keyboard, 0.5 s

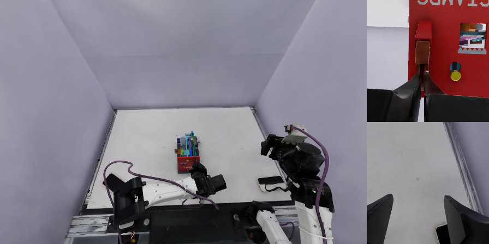R 385 555 310, 16 37 92, 99 0 -17, 68. L 66 721 289, -5 71 70, -100 -2 -5, 5. Camera 878, 0 79 62, 100 0 0

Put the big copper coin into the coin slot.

R> x1 L> f1 z23
